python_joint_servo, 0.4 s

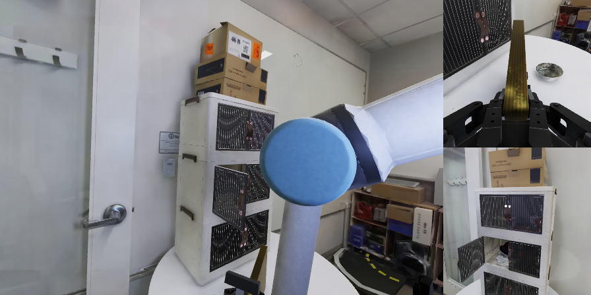R joints -151 26 60 -189 -156 75, 514 178 134, 53 -75 -40, -82 -57 0, 25. Camera 92 558 623, 86 -50 -3, -50 -86 5
arm.servo_j([-2.636, 0.447, 1.047, -3.301, -2.714, 1.313])
arm.gripper.move(0.025)

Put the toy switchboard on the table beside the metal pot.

arm.servo_j([-2.633, 0.453, 1.037, -3.292, -2.715, 1.316])
arm.gripper.move(0.000)
